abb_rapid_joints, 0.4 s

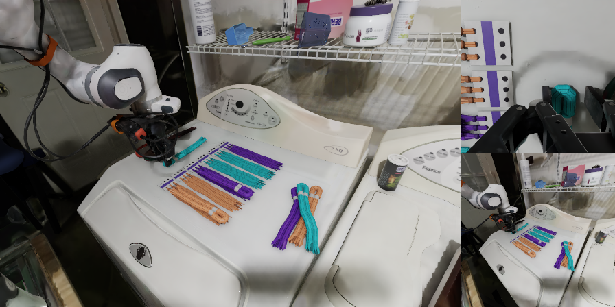R joints 30 5 -19 -139 1 144 11, 480 97 24, -1 0 -100, 0 100 0, 42. Camera 194 -488 446, 59 58 -57, 66 -75 -8
MoveAbsJ [30.3,5.1,-19.0,-139.0,1.2,144.3,10.9], vmax, fine, tool0;
g_MoveTo 42.0;

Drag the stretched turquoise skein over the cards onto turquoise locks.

MoveAbsJ [30.1,1.1,-19.1,-138.9,-0.8,140.5,12.1], vmax, fine, tool0;
g_MoveTo 42.3;
